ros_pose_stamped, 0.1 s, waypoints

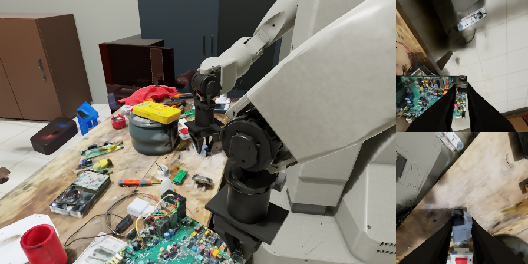R 391 113 17, 0 3 -100, 80 60 2, 35. L 287 507 88, 0 1 -100, -87 50 1, 22. Camera 323 773 451, 11 -86 -49, -99 -13 0
right_pose: {position: {x: 0.3907, y: 0.1131, z: 0.0166}, orientation: {x: -0.446, y: -0.895, z: -0.015, w: 0.007}}
right_gripper: {position: 0.0350}
left_pose: {position: {x: 0.2865, y: 0.5065, z: 0.0885}, orientation: {x: -0.502, y: 0.865, z: 0.004, w: 0.001}}
left_gripper: {position: 0.0220}

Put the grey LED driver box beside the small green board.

right_pose: {position: {x: 0.3903, y: 0.1145, z: 0.0216}, orientation: {x: -0.447, y: -0.894, z: -0.013, w: 0.005}}
right_gripper: {position: 0.0301}
left_pose: {position: {x: 0.2865, y: 0.5066, z: 0.0882}, orientation: {x: -0.503, y: 0.864, z: 0.005, w: 0.000}}
left_gripper: {position: 0.0000}
